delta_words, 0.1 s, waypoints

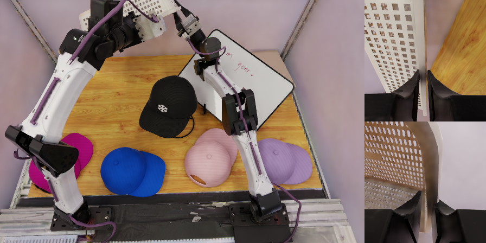R -31 467 722, -61 -66 44, 80 -51 32, 12. L -174 462 580, 22 46 86, 33 79 -51, 9. Camera 847, -1 87 49, 100 1 0

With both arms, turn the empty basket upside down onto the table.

R left 2 up 1 near 3 tipaway 0 open 12 L left 2 down 1 ccw 1 tipleft 1 close 9
